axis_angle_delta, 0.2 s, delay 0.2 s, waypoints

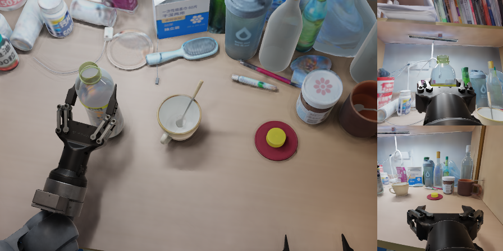R 324 -197 62, 96 17 -21, 17 -98 0, 103. L 514 242 171, 96 -11 27, -10 -99 -3, 67. Camera 122 4 941, 40 7 -91, 16 -99 0

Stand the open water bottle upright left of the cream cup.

right position: 0.0 0.0 0.0; rotation: -0.74 0.67 -0.07 0.5; gripper: 10.3
left position: 0.0 0.0 -0.6; rotation: 0.02 -0.19 -0.98 0.3; gripper: 2.7
